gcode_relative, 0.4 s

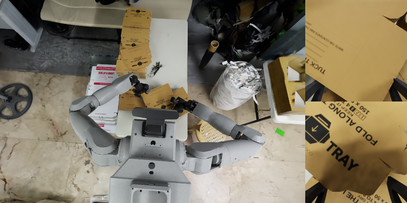R 404 -157 99, 22 51 -83, 94 -35 3, 82. L 480 91 93, -28 -46 -84, -87 49 2, 85. Camera -5 6 1470, 30 1 -95, 8 -100 1

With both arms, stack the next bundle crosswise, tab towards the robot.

T1 G91 G1 X-0.6 Y3.1 Z-0.8 A-0.5 B0.2 C-1.2 S77.0
T2 G91 G1 X2.8 Y4.6 Z1.6 A-0.3 B-0.3 C-0.9 S79.0
